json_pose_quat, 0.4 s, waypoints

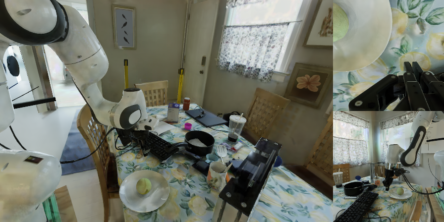R 471 133 105, 17 -3 -98, 21 98 1, 9. Camera 97 -418 635, 61 68 -40, 76 -65 6
{"arm": {"position": [0.471, 0.133, 0.105], "rotation": [0.088, 0.107, 0.990, -0.007], "gripper": 0.009}}

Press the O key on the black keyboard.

{"arm": {"position": [0.507, 0.184, 0.104], "rotation": [0.127, 0.078, 0.989, -0.014], "gripper": 0.000}}
